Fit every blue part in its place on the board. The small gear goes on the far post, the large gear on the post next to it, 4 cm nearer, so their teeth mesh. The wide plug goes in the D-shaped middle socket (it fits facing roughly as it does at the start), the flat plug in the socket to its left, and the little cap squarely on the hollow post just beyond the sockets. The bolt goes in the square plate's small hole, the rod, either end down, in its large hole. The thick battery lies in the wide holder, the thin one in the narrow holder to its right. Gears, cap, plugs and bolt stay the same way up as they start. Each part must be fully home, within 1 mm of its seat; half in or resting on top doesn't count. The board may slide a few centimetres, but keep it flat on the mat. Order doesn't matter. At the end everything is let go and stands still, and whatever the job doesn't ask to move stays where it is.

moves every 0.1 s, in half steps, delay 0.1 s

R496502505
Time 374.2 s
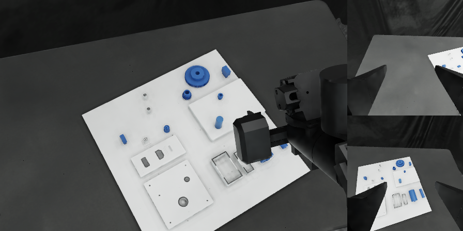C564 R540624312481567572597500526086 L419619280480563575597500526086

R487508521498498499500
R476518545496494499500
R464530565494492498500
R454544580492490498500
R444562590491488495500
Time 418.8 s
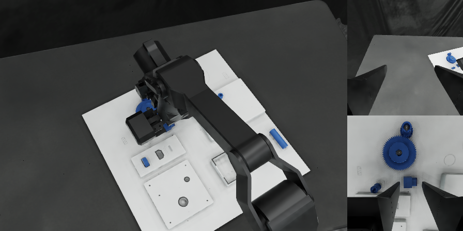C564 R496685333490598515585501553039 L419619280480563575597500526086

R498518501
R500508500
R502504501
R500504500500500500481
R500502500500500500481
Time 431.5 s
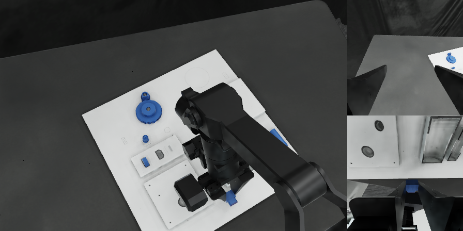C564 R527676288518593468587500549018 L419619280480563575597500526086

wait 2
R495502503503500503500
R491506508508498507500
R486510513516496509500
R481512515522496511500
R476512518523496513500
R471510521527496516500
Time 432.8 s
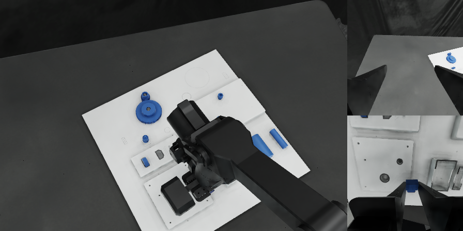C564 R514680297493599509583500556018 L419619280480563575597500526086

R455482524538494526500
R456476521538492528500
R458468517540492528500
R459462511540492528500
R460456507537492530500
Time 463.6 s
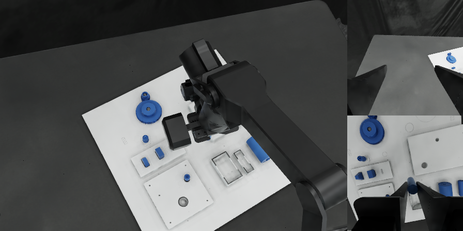C564 R513669315493598517594500534013 L419619280480563575597500526086

R442524370499476502490
R459526377499478502490
R475522401500484500490
R487514438500490500490
R497506476
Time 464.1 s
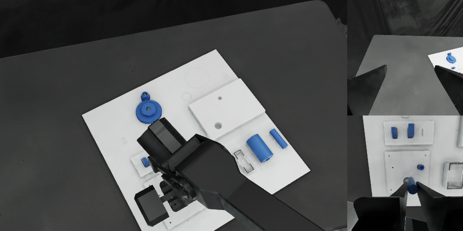C564 R504674288491598515587501550013 L419619280480563575597500526086

hold
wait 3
R502502501
R500506500
R500510500
R500510500
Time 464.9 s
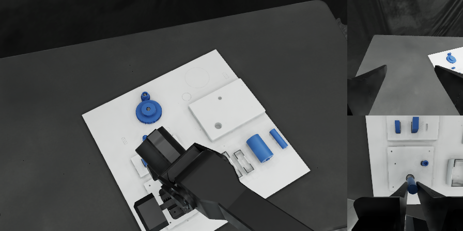C564 R504675288490598515587501550013 L419619280480563575597500526086

R502510501
R502510501
R500510500
R500510500
R501510498
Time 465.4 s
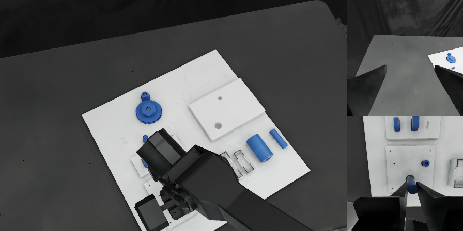C564 R504677288490598515587501550013 L419619280480563575597500526086

R501508498
R498510499
R500510500
R500510500
R500510500
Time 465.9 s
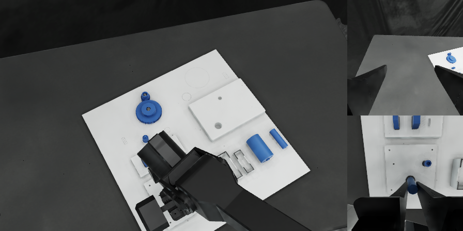C564 R504679288490598516587501550013 L419619280480563575597500526086

R500510500
R500510500
R500508500
R501508498
R501504498
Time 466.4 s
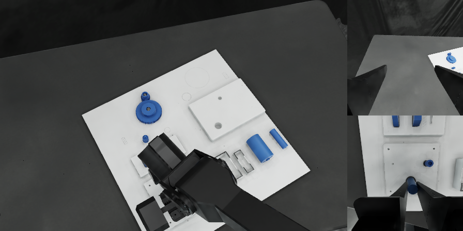C564 R504681288490598516587501550013 L419619280480563575597500526086

R500500500
R500500500
hold
hold
hold
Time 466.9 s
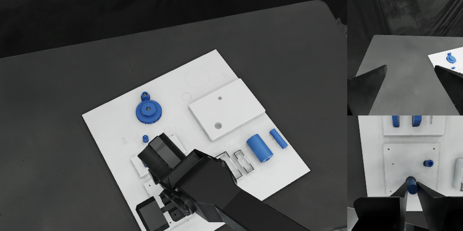C564 R504681288490598516587501550013 L419619280480563575597500526086

R500500500500500500514
R500500500500500500511
R502476499500500500510
R501450498500500500495
R503448503501500502524
R508464507501500502524
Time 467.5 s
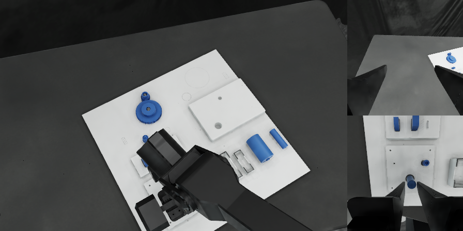C564 R504674288490598515587501550033 L419619280480563575597500526086

R507484506500500500512
R501494502
hold
hold
hold
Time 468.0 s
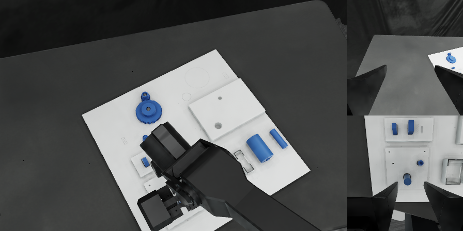C564 R506672289491598516587500549046 L419619280480563575597500526086

R507502510
R532504539497500495500
R566506574495500490500
R599510596491500487500
R623514601489500488500
R638518593486498492500
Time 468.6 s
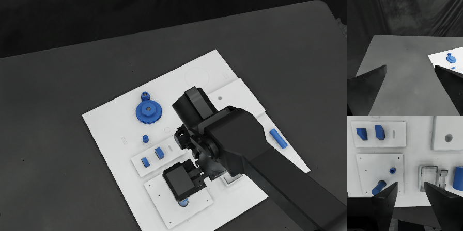C564 R524675306498600509587497549046 L419619280480563575597500526086

R637518574487498494500
R616516551488500497500
R573510528492500500500
R528504510
R505500504
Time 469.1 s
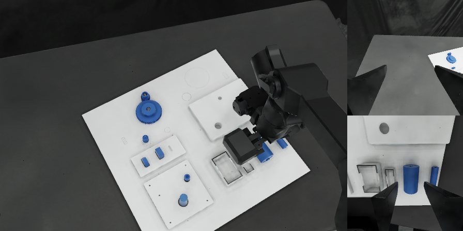C564 R548678317499600500586500550046 L419619280480563575597500526086

hold
hold
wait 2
R500510500
R500518500
R500522500
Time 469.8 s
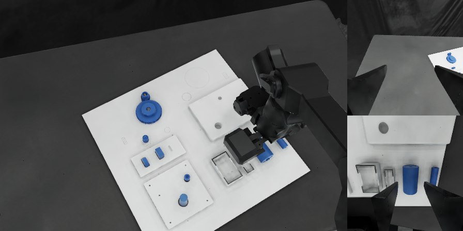C564 R547680317499600500586501550046 L419619280480563575597500526086

R499520502
R499518502
R500510500
R500508500
R500506500
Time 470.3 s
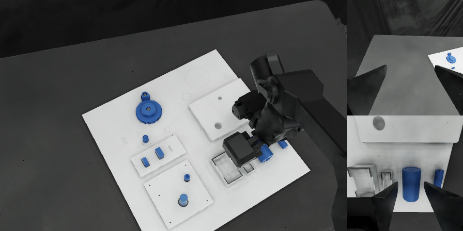C564 R547684317499600500586501550046 L419619280480563575597500526086

R499504502502500499480
R500502500501500498480
R502500501500500500493
hold
R501490502
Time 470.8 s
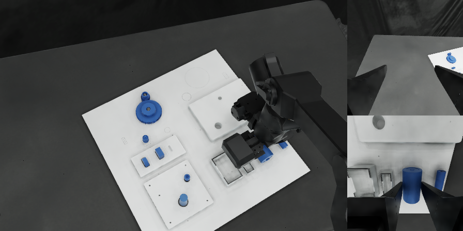C564 R547684317499600500586500550030 L419619280480563575597500526086

R500484500
R491472495500500500506
R483464489
R488474492
R496490499
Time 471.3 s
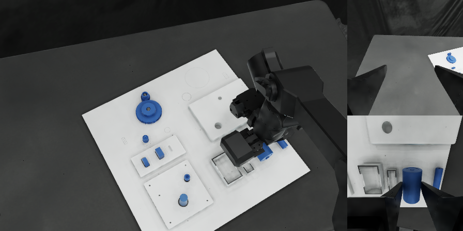C564 R545678316499600500586500551030 L419619280480563575597500526086

hold
hold
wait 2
R477498487
R426496462
R391494439499502502500
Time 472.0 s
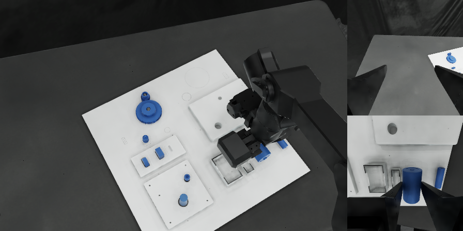C564 R539678313500600500586500551030 L419619280480563575597500526086

R408496444
R458498473
R493500496
hold
hold
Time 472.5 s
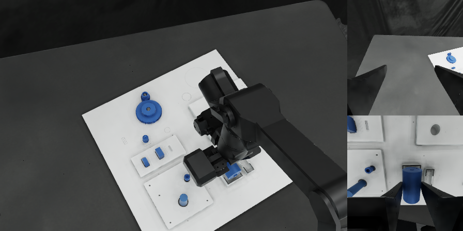C564 R528677306499600500587501550030 L419619280480563575597500526086

hold
R502502501
R502506499
R501510498
R500506500
R499506502
R500508500
R500512500
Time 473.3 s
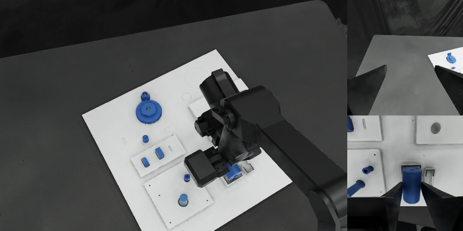C564 R528679306499600500587501549030 L419619280480563575597500526086

R500510500
R500510500
R500510500
R500510500
R500510500
